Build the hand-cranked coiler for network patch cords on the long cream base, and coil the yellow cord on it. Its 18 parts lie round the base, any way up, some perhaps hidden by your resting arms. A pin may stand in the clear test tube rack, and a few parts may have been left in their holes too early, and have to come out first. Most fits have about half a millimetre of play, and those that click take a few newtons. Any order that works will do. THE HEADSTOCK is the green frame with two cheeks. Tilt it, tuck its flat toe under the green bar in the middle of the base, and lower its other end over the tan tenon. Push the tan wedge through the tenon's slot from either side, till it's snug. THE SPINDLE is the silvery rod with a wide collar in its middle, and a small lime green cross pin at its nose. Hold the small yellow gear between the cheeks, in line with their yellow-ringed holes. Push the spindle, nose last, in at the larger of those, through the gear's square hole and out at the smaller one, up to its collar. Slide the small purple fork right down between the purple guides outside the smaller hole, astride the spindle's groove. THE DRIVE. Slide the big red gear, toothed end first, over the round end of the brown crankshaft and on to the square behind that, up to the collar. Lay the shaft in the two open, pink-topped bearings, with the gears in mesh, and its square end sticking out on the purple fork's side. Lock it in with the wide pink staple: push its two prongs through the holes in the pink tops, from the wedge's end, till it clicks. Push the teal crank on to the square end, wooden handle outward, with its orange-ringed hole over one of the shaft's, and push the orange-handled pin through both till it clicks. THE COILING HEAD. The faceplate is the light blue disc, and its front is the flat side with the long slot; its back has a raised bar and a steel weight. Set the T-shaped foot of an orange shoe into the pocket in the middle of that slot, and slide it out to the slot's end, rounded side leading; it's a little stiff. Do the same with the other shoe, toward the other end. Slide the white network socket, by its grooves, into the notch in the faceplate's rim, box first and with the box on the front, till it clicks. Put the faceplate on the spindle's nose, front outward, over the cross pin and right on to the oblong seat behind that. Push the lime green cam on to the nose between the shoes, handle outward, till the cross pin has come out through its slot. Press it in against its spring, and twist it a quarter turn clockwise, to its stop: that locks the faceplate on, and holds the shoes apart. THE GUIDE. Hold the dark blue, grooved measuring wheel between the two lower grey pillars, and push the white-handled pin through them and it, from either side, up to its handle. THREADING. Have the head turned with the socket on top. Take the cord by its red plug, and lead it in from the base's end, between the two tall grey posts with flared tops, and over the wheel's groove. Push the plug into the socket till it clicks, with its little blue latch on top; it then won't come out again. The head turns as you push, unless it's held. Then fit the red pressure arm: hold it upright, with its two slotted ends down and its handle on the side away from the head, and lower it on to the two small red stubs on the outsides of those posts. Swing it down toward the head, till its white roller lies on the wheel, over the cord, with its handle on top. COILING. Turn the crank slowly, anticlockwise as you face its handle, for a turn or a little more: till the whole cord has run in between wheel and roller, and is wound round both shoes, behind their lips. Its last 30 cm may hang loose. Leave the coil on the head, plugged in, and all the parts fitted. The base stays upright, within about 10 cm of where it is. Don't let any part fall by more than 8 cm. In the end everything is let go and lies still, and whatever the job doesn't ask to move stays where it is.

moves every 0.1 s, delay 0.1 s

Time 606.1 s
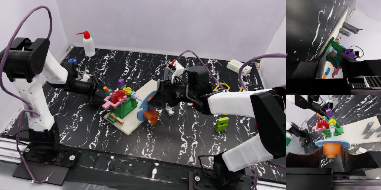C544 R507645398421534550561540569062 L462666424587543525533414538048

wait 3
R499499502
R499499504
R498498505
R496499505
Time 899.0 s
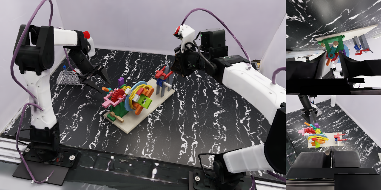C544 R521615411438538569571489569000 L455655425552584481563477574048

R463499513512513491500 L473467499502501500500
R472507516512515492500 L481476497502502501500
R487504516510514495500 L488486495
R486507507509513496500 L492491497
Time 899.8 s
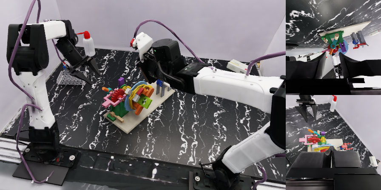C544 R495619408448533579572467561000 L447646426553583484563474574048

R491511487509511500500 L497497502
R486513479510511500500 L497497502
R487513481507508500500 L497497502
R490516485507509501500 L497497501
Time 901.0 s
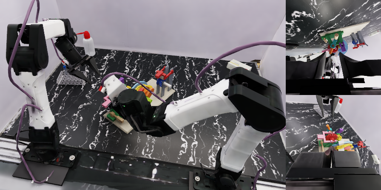C544 R476641389453522585572455552000 L446645427552584485563474574048

R502531499501503504500
R505539501501502503500
R506535500
R508534499500502501500
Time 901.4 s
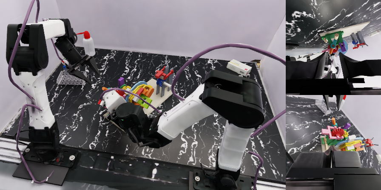C544 R476650388453522585572455552000 L446645427552584485563474574048

R508527499
R508526499500502502500
R508523499
R508519499500502500500
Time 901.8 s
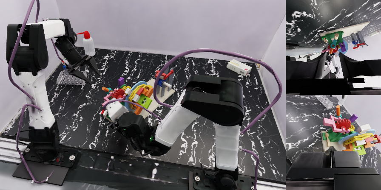C544 R477661388453523585572454552000 L446645427552584485563474574048

R507515499500502500500
R508516499500502499500
R509516498499502498500
R509515498499502497500
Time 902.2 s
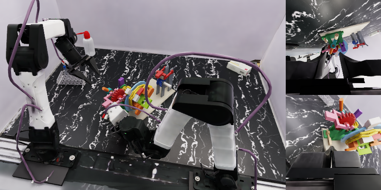C544 R477665388453524585572454552000 L446645427552584485563474574048

R509514498499502497500
R509514499499502497500
R509515499499502497500
R509513499
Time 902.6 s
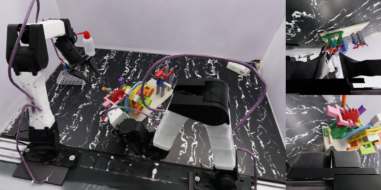C544 R478667388454525585571453553000 L446645427552584485563474574048

R509510499
R509507499
R508506499
R508505499
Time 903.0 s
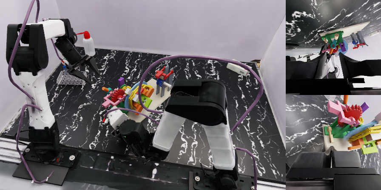C544 R478668388454525585570452553000 L446645427552584485563474574048

R508506499
R507505499
R505503500
R503501500
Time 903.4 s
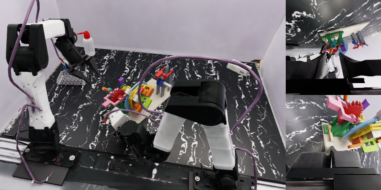C544 R480670387455526585570452552000 L446645427552584485563474574048

hold
hold
hold
hold
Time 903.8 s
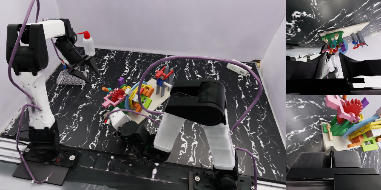C544 R480670387456526586571452551000 L446645427552584485563474574048

hold
R500500501
R500500501
R497501505
R493501508
R490501512
R486498514
R484494515
R485493513
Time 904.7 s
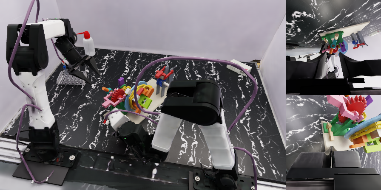C544 R479671389456527586571452551000 L446645427552584485563474574048

R486494510
R487494508501498501500
R488494507501498501500
R488493507501497502500
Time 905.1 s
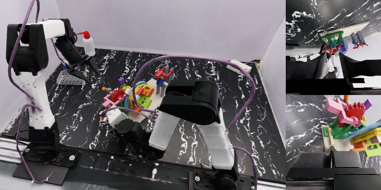C544 R477670390456525586572453551000 L446645427552584485563474574048

R487491507501497503500
R486488507501497504500
R486487507501497504500
R487487507501497504500
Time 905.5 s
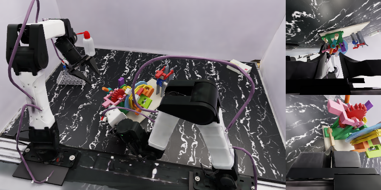C544 R476670390455525585572454552000 L446645427552584485563474574048

R487488507502498504500
R488488507502498504500
R489488507502498504500
R490489506501498503500
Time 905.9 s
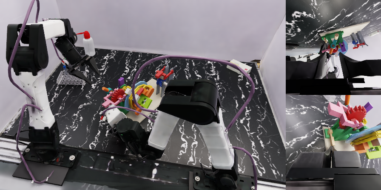C544 R475670390454524585572455552000 L446645427552584485563474574048

R491491506501498502500
R492492505
R493492505
R493492504
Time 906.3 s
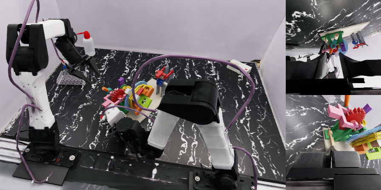C544 R474669391454524585572454552000 L446645427552584485563474574048

R493492504501499503500
R493492504501499504500
R493492504501499504500
R493492503501499504500
R493492503501499504500
R493492503501499504500
R493492503501499504500
R493492503500499504500
R498496500500500501500
R504499496500501498500
R510500491499502496500
R516501485499503495500
R522495477498502492500
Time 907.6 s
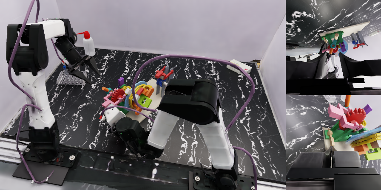C544 R475669391454525585571453552000 L446645427552584485563474574048

R529490470498502490500
R526476472497501489500
R521466480497501489500
R522458489495501490540
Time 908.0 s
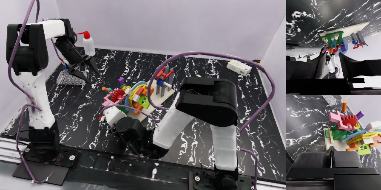C544 R476661385452526584569451554000 L446645427552584485563474574048

R522454494493499492540
R527457500488495496540
R531464505484491498522
R539476516480490501518
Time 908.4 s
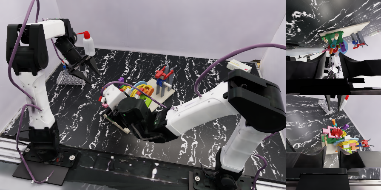C544 R480637387448528581569457558050 L446645427552584485563474574048

R540485519477488503510
R543491511477485508500
R544492499478483512500
R541505490483482515500
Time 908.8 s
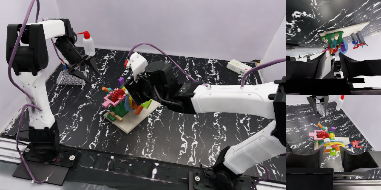C544 R496625400442532574570474566060 L446645427552584485563474574048

R535518486486482516500
R520534483487484511500
R511548483488487507500
R506547483492491506500
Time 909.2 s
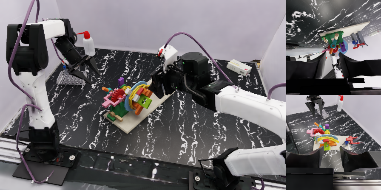C544 R508627401431529566567489574060 L446645427552584485563474574048

R508547485495494505500
R509538489496497504500
R508528490496499503500
R505523490496499502500
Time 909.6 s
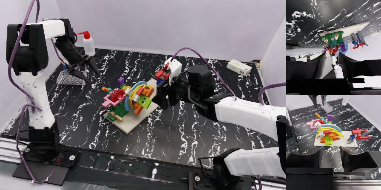C544 R511637398428529563564494577060 L446645427552584485563474574048

R507527488495500501500
R508530487493500500500
R507529487493501500500
R506525488494501500500
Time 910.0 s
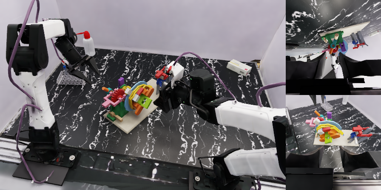C544 R513641398428530562564495576060 L446645427552584485563474574048

R505524488494501500500
R506524489494501500500
R507524489494501499500
R506523489494500499500
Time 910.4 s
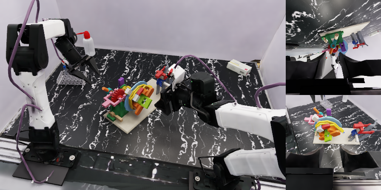C544 R514643397428531563565496576060 L446645427552584485563474574048

R504521488494500499500
R503520489494500499500
R503519489495500499500
R503519489495500499500
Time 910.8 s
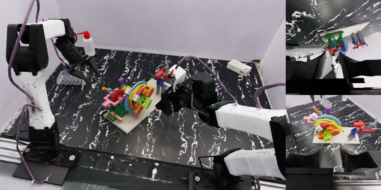C544 R514644397429531563565497576060 L446645427552584485563474574048

R503519489495500499500
R502516490495500500500
R500508494497500500500
R499502497
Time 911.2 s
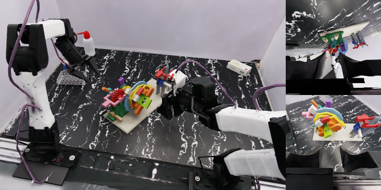C544 R516649395429534562565499576060 L446645427552584485563474574048

hold
hold
hold
hold
